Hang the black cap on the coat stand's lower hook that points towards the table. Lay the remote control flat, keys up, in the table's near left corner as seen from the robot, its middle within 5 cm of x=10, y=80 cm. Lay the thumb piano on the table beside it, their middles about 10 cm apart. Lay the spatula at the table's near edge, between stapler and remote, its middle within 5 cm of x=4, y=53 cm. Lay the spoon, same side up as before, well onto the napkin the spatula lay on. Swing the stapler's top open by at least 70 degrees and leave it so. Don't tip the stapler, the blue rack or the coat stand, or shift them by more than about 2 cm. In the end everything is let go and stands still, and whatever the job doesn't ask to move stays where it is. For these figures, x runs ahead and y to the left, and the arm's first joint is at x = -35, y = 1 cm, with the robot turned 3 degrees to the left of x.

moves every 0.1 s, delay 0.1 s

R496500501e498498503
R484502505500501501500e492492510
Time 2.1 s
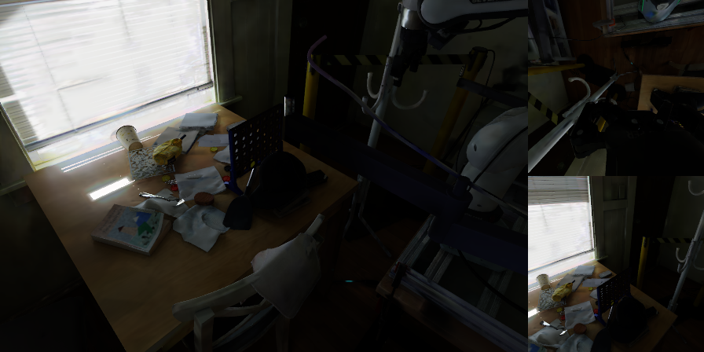C539 R609601485515598516429522433088e675535382

R465505510500501502500e483485522
R441511514499502503500e470476537
R418517517498504504500e456469553
R398526517496505505500e442467566
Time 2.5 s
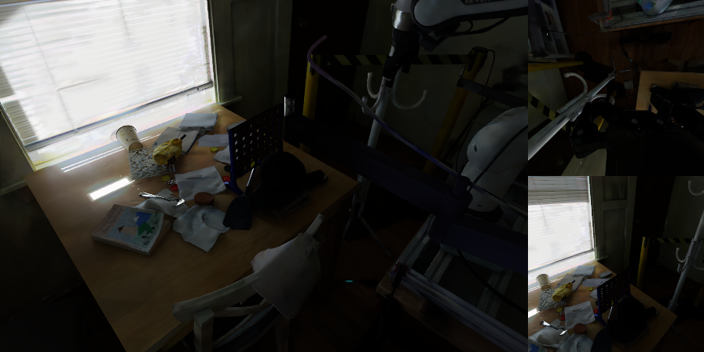C539 R599604487512598518429521433088e670532388

R383536515494506506500e430469577
R373547510492506507500e421476582
R405537507493505505500e438485564
R404543501491506505500e435493563
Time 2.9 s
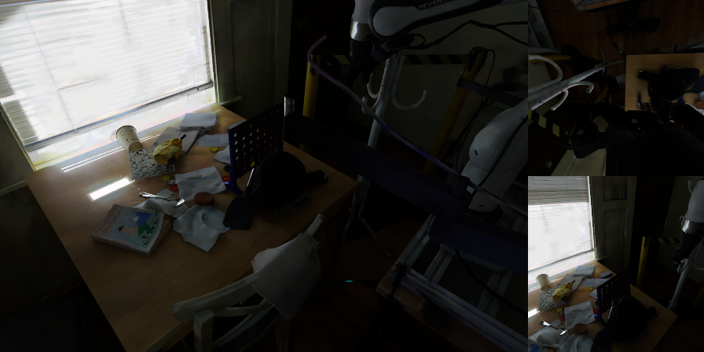C539 R567615489506599513425513435088e655525404

R402547493490507507500e434501561
R393554484489508508500e430508561
R394559477489509508500e429514560
R405558475489509507500e434518554
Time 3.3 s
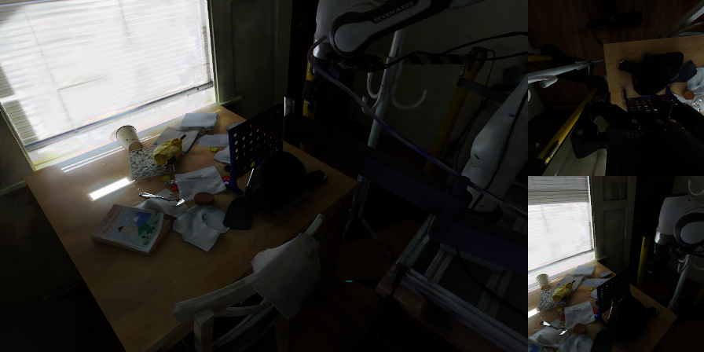C539 R541630485499600504421502439088e638525420

R423549478490508505500e445519544
R445533486492506504500e460516531
R466515494495505503500e476511519
R480503499497504502500
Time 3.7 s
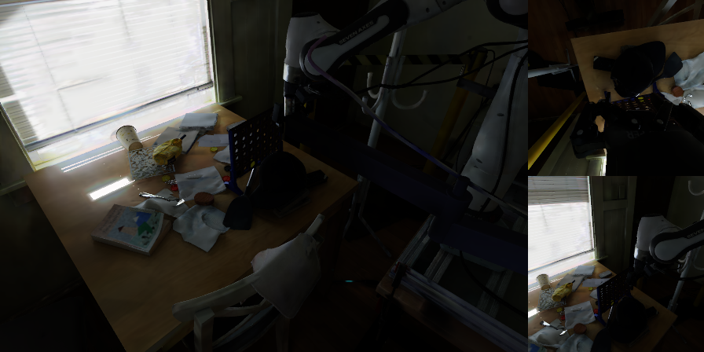C539 R523644478496600496418494443088e625529430

R488496501498503502500
R492494500
R494495499
R495497499
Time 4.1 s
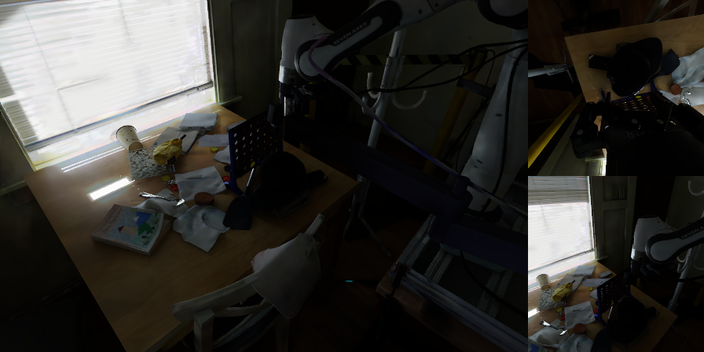C539 R521643479494600496417493444088e623530431

R496498499
R498499499
hold
hold
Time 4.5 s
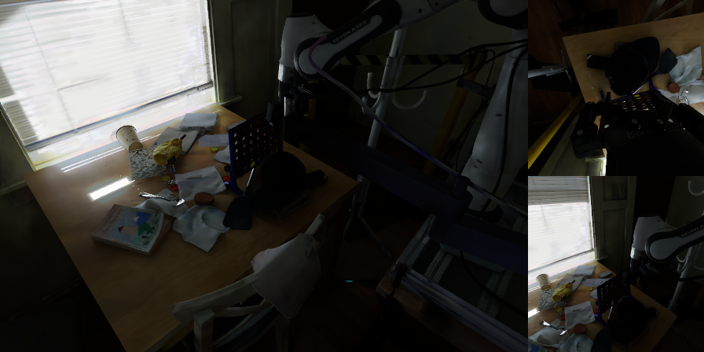C539 R520643479493600495417492445088e623530432

hold
hold
hold
hold
hold
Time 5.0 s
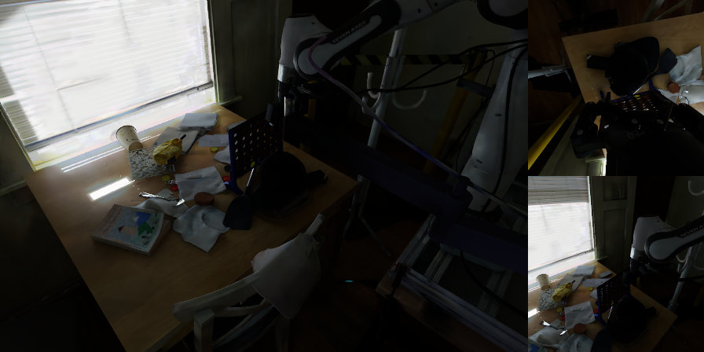C539 R521643479494600495417492445088e623530432

hold
R498512500500498500481
R496526500499497501481
R495538500499495502465
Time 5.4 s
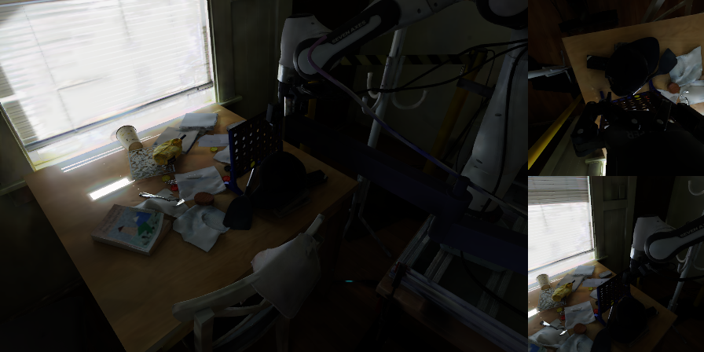C539 R521644478494600494417492445075e622531433

R493544501499494503475
R495536502500494503485
R496532502500495503482
R496526502501495503488
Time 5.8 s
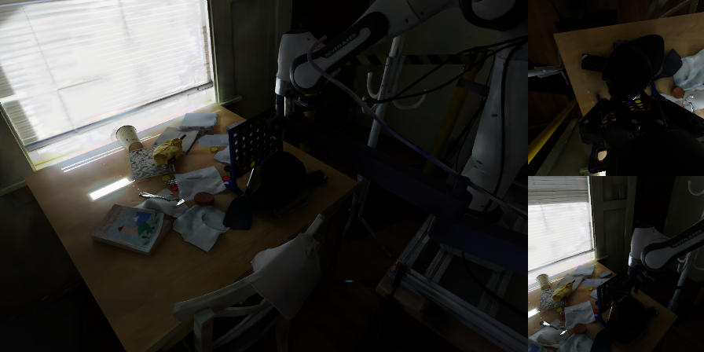C539 R519656478494599492418490443047e617534437

R497520501501495503491
R498519501501495503500
R499517501502496503500
R500515501502496503500
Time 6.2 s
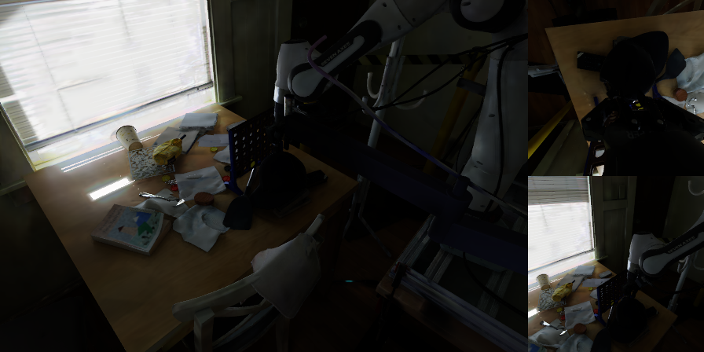C539 R518661478493599491419489442037e615536439

R500512501502497502500
R501511501502497502500
R501510501502497502500
R501511501502496502500
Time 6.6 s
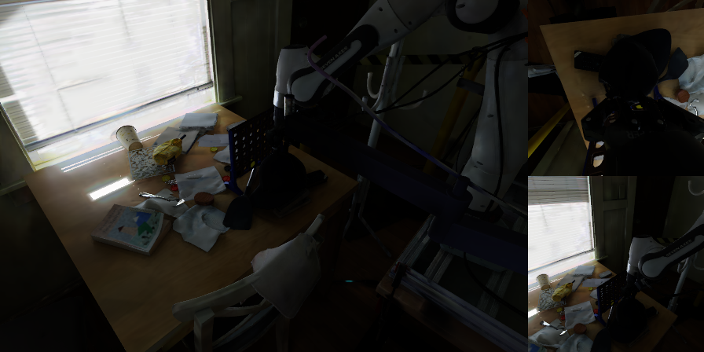C539 R517664478493599490419489442037e613537440

R501512501502496502500
R501509501503496502500
R501507501503497502500
R502504501503497502500
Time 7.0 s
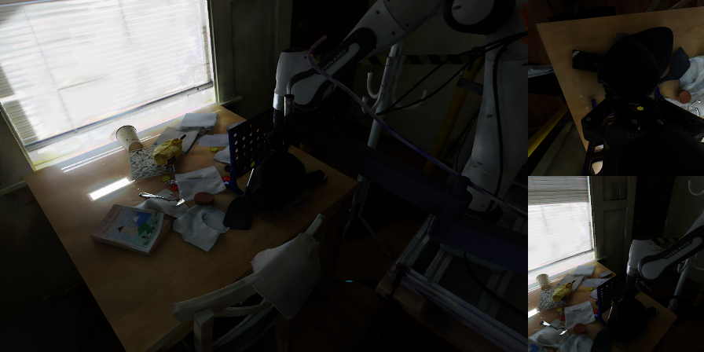C539 R517666478493599490419488442037e613538441

R502503501503497502500
R502502501503497502463
R502503501503497501463
R503502500502497501467
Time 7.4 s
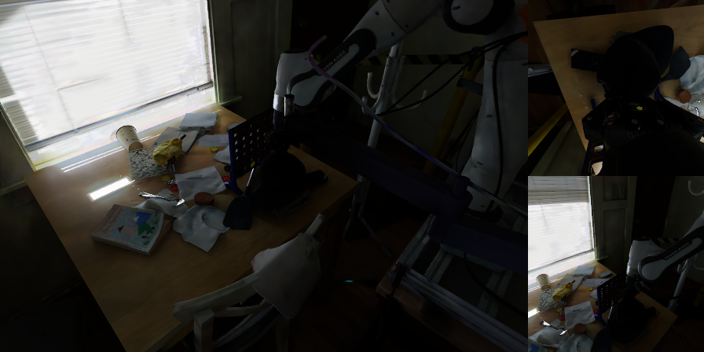C539 R517667478492599491420488442024e612538441

R503501500502497500477
R502499500501498500486
R502499500501499500488
R503499500501499500488
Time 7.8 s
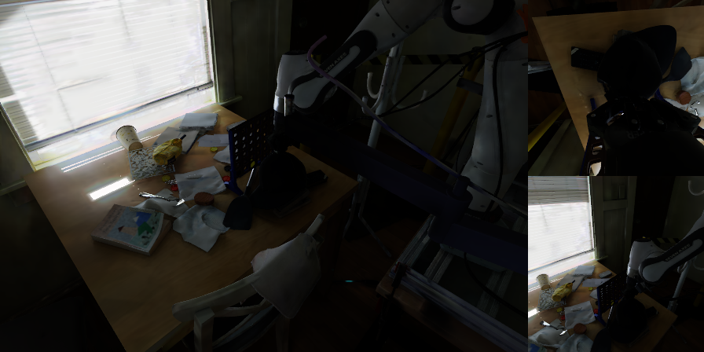C539 R517667478491599492421488440013e613538441

R503499501501500500488
R503499501
R503500501
R503500501
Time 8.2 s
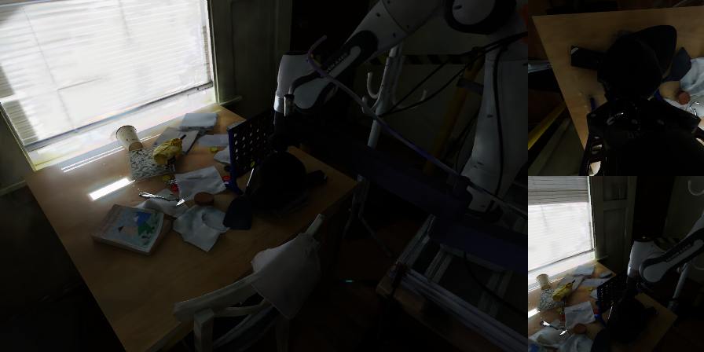C539 R517667478491599492421488440013e613537441

R502500501
hold
hold
hold
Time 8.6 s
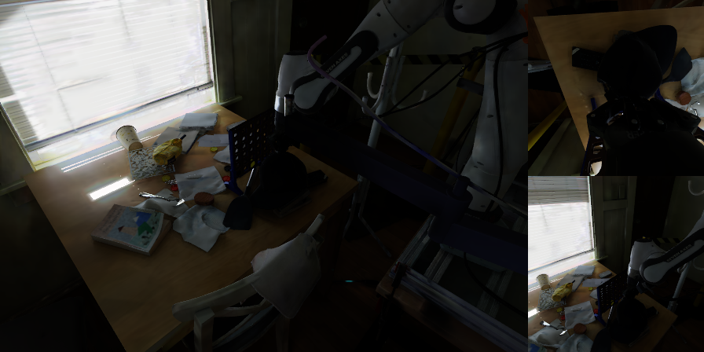C539 R518667478491599493421488440013e613537440

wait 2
R503477499501500498490
R507454498502500497490
R511433497504500496490
R512419496505500495490
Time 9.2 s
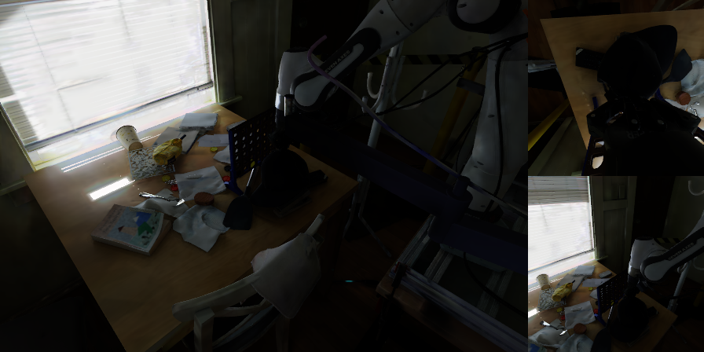C539 R519661478493600494422491438013e616535437

R514423497507500492490
R516434499509501490490
R518451503512501487490
R518464507513501486490
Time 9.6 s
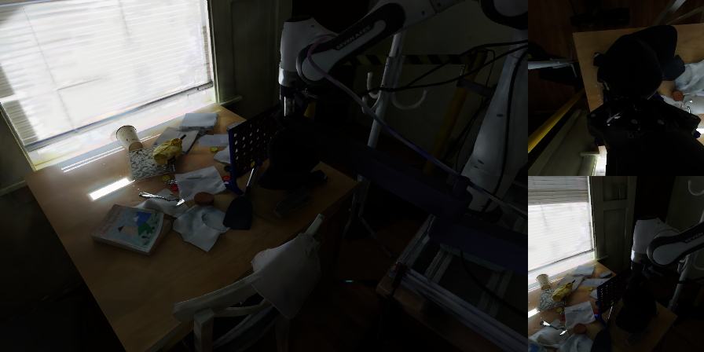C539 R525640478502600504423504436013e624529429

R519473510515500484490
R519478512516500483490
R519480513517500483490
R518481513518500482490
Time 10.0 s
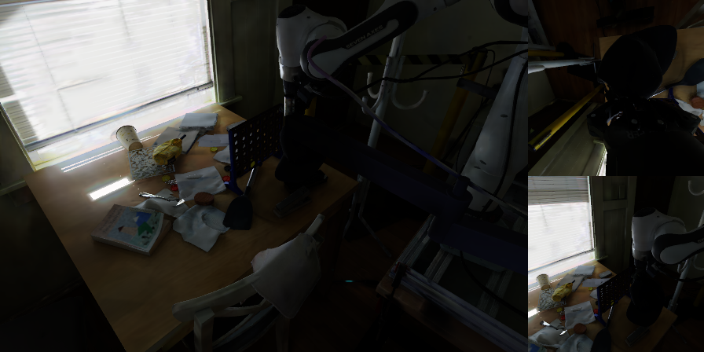C539 R533634482519596521428528437013e626528426

R518482513518500482490
R518483513519500482490
R517484513519500482490
R516486513519500482490
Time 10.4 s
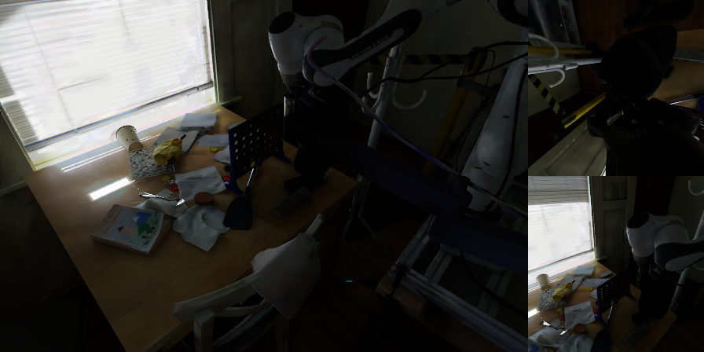C539 R542628487535584540438553443013e625528425

R515489513518500483490
R515492514518500483490
R516495515517500484490
R518498516516500484490
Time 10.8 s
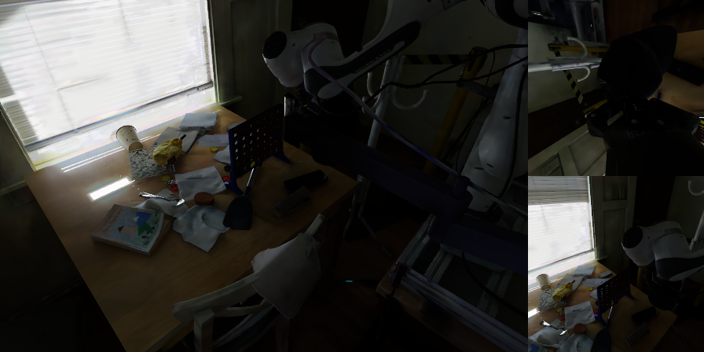C539 R550625492548568556450574454013e623529425

R520503517514500486490
R521506517513500487490
R523511520512500489490
R524515522511501490490
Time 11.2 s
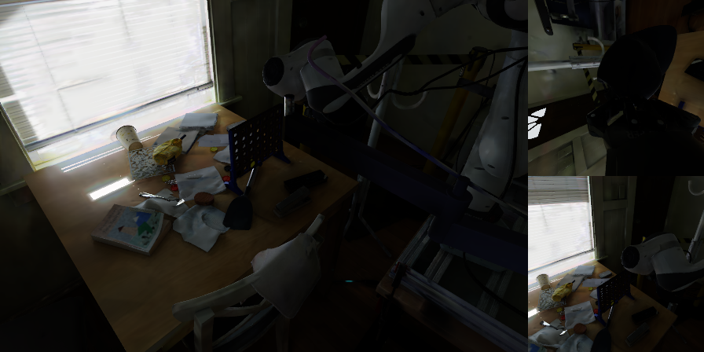C539 R557626498556552565463586464013e620530426

R526519525509501491490
R527522526508502492490
R528524527508502493490
R527525528508502493490
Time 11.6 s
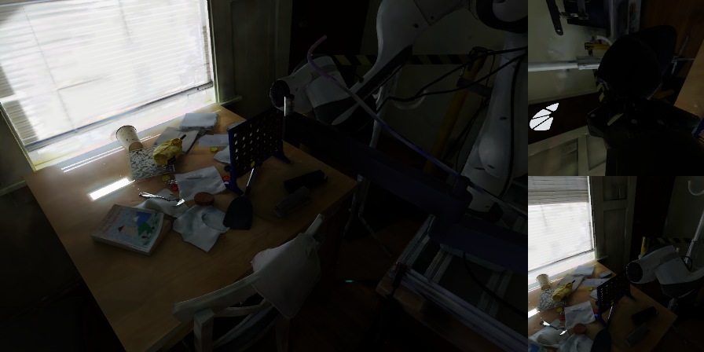C539 R567631506560540569471592472013e617532429

R526526528507501494490
R524525526507501494490
R516520520505501496490
R511519516505501497490
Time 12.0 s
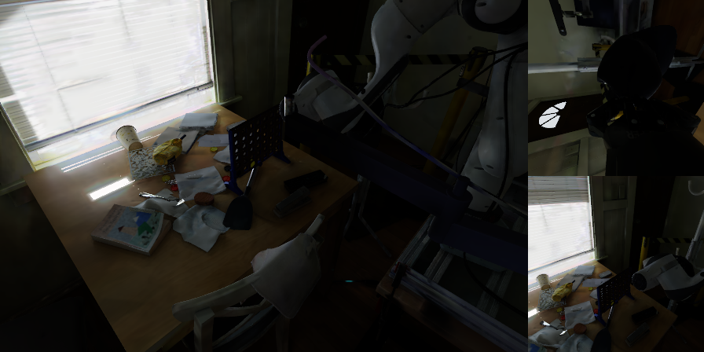C539 R576637514563530572479595478013e614534433

R507518513504501498490
R504516510504501498490
R503516508504501498490
R501516506504501498490
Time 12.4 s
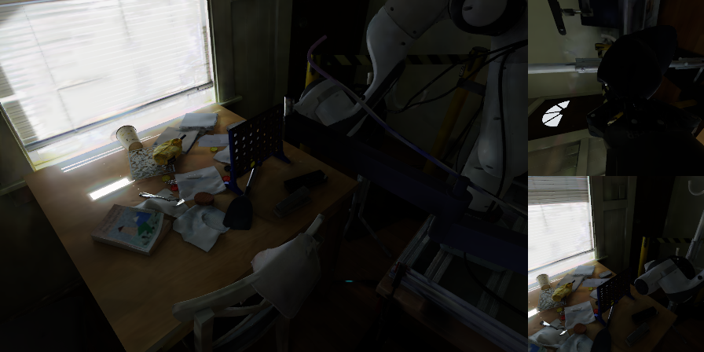C539 R579641517563526573482596481013e612536435

R500514505504501498490
R499511504504501498490
R498510504504502498490
R498510503504502498490
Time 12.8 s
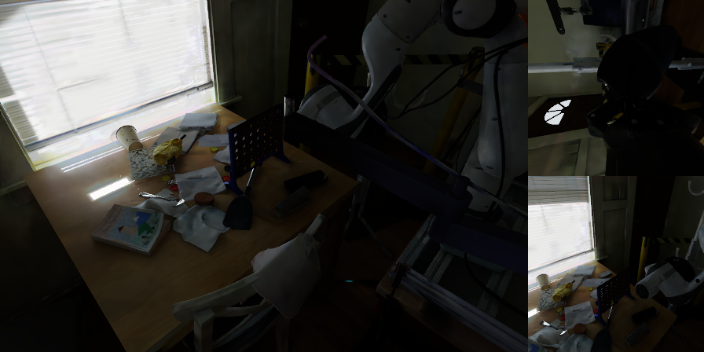C539 R580644518564523574484597483013e609538437

R497510504504502498490
R496511504504502498490
R495509504503502499490
R493506503503502500490
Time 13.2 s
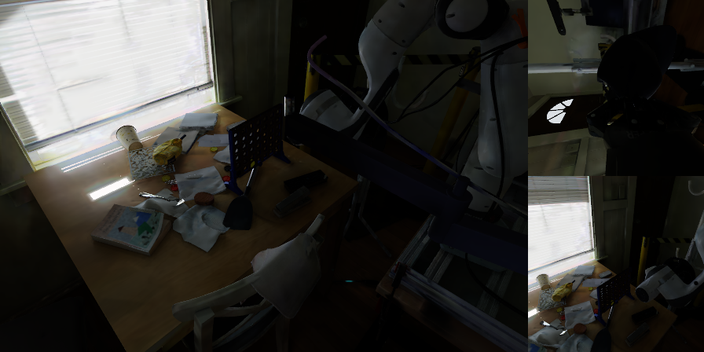C539 R581646518564520574487598485013e608539438

R493504502
R494503501
R494503501
R494502501
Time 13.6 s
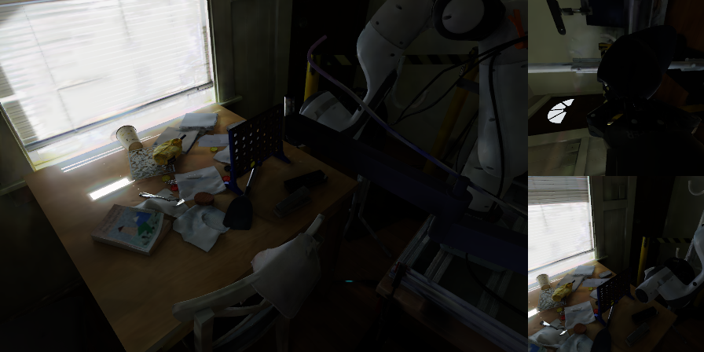C539 R581647518564520574486598486013e607540439

R494503501
R495503500
R497502499
R499501498
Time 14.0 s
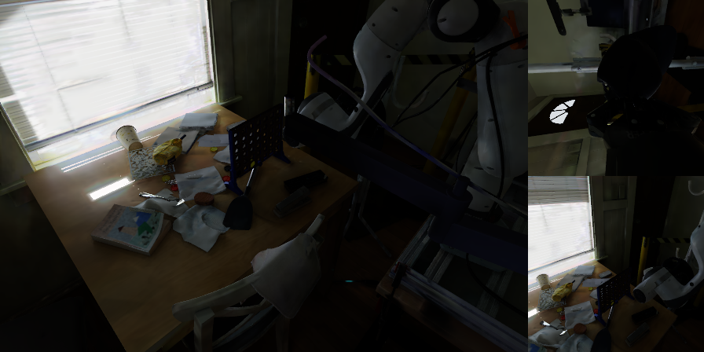C539 R580647519565518574486598488013e605542440

R500500497
R501499497
R501499497
R502499498
